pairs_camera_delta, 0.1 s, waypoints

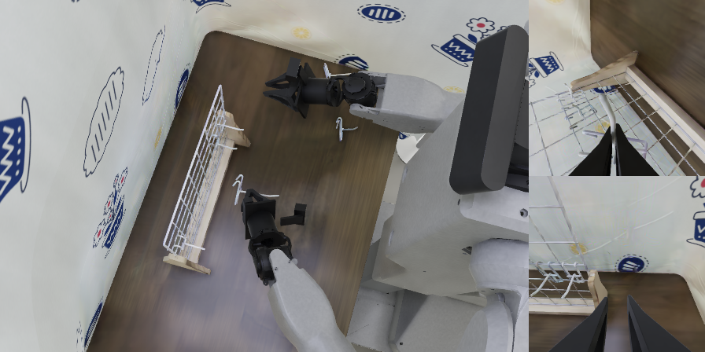R 12 -195 1250, -90 -10 42, 24 -93 28, 20. L -29 40 1256, -23 -62 75, -2 77 64, 3. Camera 1431, 0 -25 -97

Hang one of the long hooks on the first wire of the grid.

R: position x=+0 y=+0 z=+0 rotation rx=+0.2 ry=-0.3 rz=-0.1 | L: position x=-12 y=-16 z=-19 rotation rx=+7.1 ry=+3.0 rz=-1.1 grip=-3
